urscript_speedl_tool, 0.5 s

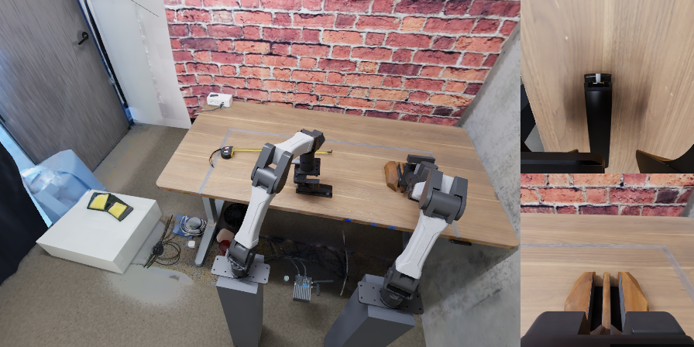R 624 901 818, 19 37 91, 98 -2 -20, 8. L 242 875 781, 14 99 7, 17 -10 98, 74. Camera 946, 0 73 68, 100 0 0

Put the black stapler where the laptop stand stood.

speedl(in_tool([-0.001, 0.000, 0.000, 0.00, 0.00, 0.00]), a=5) # right
rq_move(255) # right
speedl(in_tool([0.006, -0.003, 0.027, 0.06, 0.03, -0.01]), a=5) # left
rq_move(1) # left
